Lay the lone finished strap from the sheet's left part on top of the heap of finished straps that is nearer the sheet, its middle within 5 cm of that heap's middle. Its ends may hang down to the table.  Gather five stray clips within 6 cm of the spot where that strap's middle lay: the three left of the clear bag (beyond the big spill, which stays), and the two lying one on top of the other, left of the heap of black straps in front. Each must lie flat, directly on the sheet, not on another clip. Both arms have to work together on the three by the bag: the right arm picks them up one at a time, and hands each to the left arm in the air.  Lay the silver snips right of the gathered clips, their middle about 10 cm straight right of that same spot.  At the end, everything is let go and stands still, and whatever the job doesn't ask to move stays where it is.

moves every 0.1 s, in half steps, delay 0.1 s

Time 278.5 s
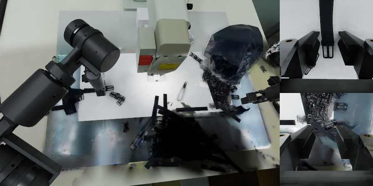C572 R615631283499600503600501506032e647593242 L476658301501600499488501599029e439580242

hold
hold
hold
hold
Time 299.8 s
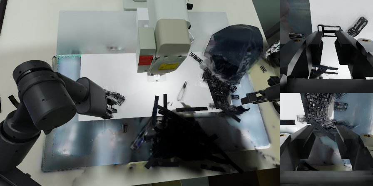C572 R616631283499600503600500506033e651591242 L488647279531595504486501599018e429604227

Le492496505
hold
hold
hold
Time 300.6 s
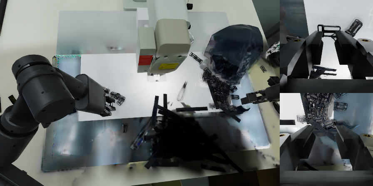C572 R616631283499600503600500506033e651591242 L487649281530595502489501599018e427602230

L462524557498512502500e478462530
L453526563498512500500e475458532
L447524566500510500500e474456530
L443518564500506498500e474454528
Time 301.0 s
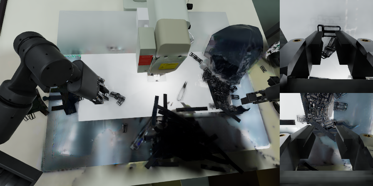C572 R616631283499600503600500506033e651591242 L478654293529596498500502600018e423594236

L445512558500504498500e476456526
L450510548502504498500e480460521
L461506537502502496500e483472515
L474502522e489482509
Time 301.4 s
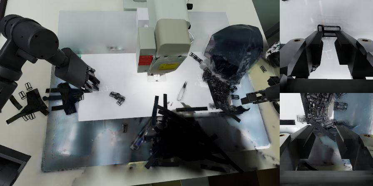C572 R616631283499600503600500506033e651591242 L468658304531595498504501600018e419586240

L491498509e496490504
L498498504
hold
hold
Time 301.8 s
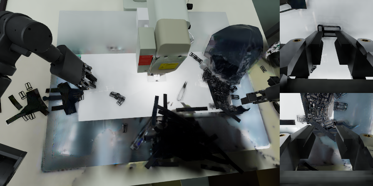C572 R616631283499600503600500506033e651591242 L466658306531595498504501600018e418584241

hold
L500500502500500500514
L500500502500500500511
L500500500500500500508
hold
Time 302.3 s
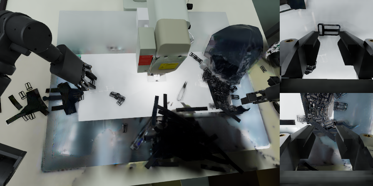C572 R616631283499600503600500506033e651591242 L466658306532595498504501600029e418584241

hold
hold
L502488496
L505476492
L522460470500500500510
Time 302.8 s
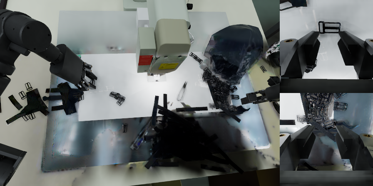C572 R616631283499600503600500506033e651591242 L466656306532595498504501600029e418585241

L540446449500500500510
L540456449500502500514
L529468460500502500508
L514486479500500500505e492504497
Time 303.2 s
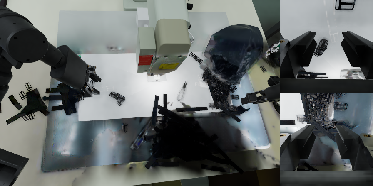C572 R616631283499600503600500506033e651591242 L473646297532595499503500600041e418588239

L504498494e490498501
hold
hold
hold
